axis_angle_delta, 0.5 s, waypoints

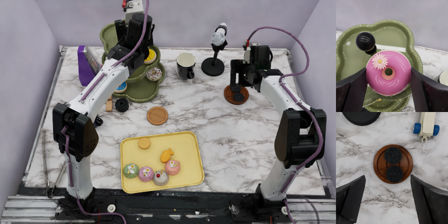R 477 -275 132, 71 4 -70, 5 -100 0, 74. L 540 144 306, 93 22 -28, 23 -97 -1, 63. Camera -165 16 955, 51 0 -86, 1 -100 0

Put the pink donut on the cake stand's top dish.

right position: 0.0 0.0 0.0; rotation: -0.26 0.36 -0.90 0.5; gripper: 7.5
left position: 0.3 -0.5 -1.2; rotation: -0.25 0.37 -0.90 2.1; gripper: 2.3
